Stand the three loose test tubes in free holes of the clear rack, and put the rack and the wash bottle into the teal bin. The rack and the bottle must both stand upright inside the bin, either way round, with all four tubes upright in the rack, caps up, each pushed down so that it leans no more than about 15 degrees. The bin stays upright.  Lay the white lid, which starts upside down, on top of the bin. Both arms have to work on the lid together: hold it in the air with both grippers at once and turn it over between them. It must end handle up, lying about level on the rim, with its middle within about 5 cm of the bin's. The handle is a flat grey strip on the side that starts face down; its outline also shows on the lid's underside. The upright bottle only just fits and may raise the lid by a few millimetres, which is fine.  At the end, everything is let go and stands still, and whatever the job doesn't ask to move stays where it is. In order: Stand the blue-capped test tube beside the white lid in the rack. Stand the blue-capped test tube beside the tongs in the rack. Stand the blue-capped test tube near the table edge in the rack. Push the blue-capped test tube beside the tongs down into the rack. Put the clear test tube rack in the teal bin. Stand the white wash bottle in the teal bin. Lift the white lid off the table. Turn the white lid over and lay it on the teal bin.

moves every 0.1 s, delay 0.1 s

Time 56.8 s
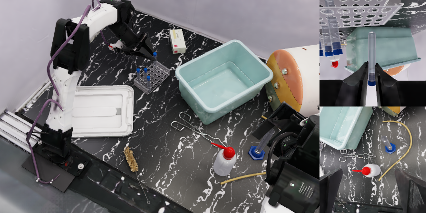C558 R572662334528553580581533451089 L492718440561576479546487588011

L500495504485491497491
L501494502487493497491
L503494500490495497491
L504493498491497497491
L504493498492497497491
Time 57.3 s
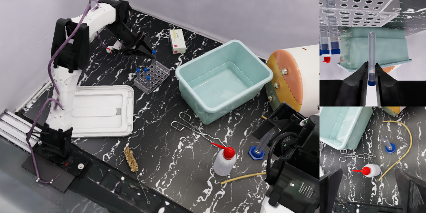C558 R572662334528553580581533451089 L491718442563574478540493591011

L504493498493498497491
L503494498493498497491
L503495498494498497491
L501497498495499498491
L500498499497499499491
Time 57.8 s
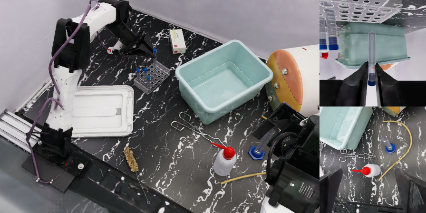C558 R572662334528553580581533451089 L492717442565572475538497592011

hold
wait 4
L499506501
L499511501
L499515501
L499520501
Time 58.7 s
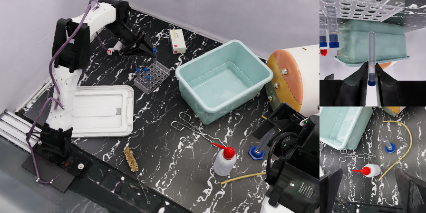C558 R572662334528553580581533451089 L492717442566570474537499593011

L499523500
L499524500
L499523500
L499521500
L499519500
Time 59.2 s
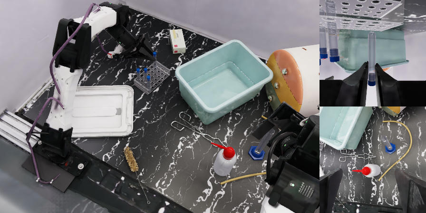C558 R572662334528553580581533451089 L492722442566570474537499593011

L499516500
L499516500
L499517499
L499518499
L499516498
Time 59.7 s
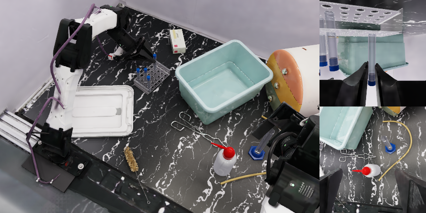C558 R572662334528553580581533451089 L492725442566570475537499593011

L499513499
L499510499
L499509499
L499509498
L499508498
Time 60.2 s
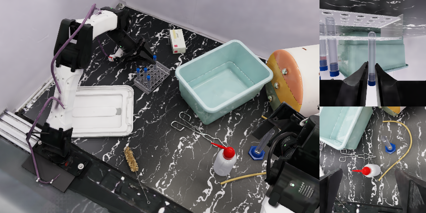C558 R572662334528553580581533451089 L492727442566570475537499593011

L499507499
L499505499
L499503500
L499502499
hold
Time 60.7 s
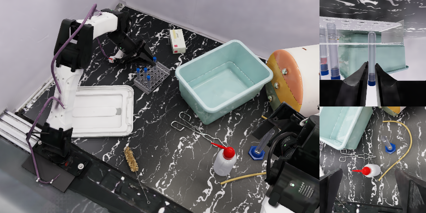C558 R572662334528553580581533451089 L492729442566570474537499593010

hold
hold
hold
L499500500500500501539
L499500500500500501539
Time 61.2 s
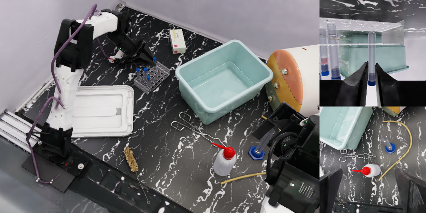C558 R572662334528553580581533451089 L492729442566570474538498593012

L499500500500500501533
hold
hold
hold
hold
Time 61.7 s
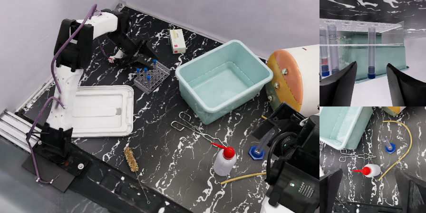C558 R572662334528553580581533451089 L492729442566571475538498593049

L495484501
L489470502500501501500
L489465501506506502500
L491464500514511503500
L495473495518516504500
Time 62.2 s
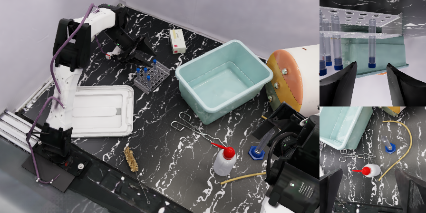C558 R572662334528553580581533451089 L489725443564572474539498592049

L497478492521518505500
L500477494524519504500
L503476494526520503500
L506473494528521503500
L506471496529521502500
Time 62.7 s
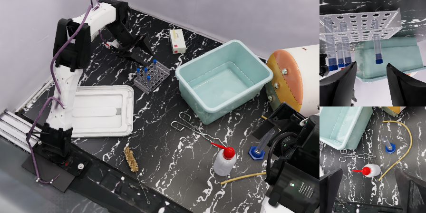C558 R572662334528553580581533451089 L487723441554581477556485581049

L505471497530520502500
L505472499530520502500
L505475500530520502500
L504480498529520502500
L504484497529520503500
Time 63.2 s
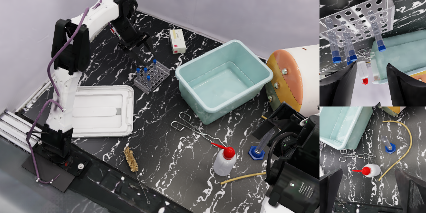C558 R572662334528553580581533451089 L487718439546588488574469560049

L504485498529520503500
L506484501530520502500
L506483502530520501500
L506484503530520501500
L506484503531520501500
